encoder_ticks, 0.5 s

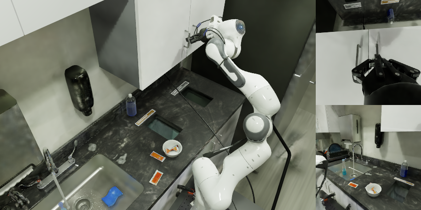R joints 52 -52 -69 -85 -32 125 -22, 450 -535 609, 82 -16 -54, 19 98 0, 9. Camera -178 678 1419, 41 -59 -70, -82 -57 0
2640,1457,1259,1081,1679,3474,1803,9

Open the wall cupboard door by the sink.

2463,1452,1347,936,1660,3520,1883,0
